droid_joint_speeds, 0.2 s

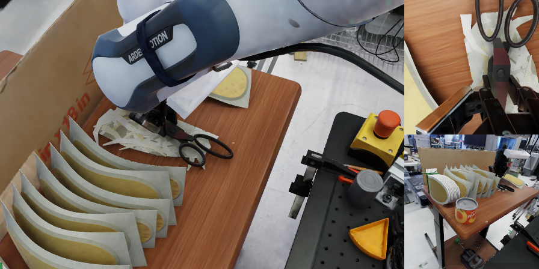R joints 26 41 -34 -109 32 140 -15, 616 -70 25, 0 -1 -100, 22 98 -1, 28. Camera 363 353 670, 23 -54 -81, -92 -40 0

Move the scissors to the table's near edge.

[0.01, -0.01, -0.01, 0.00, 0.00, -0.01, 0.00, 1.00]
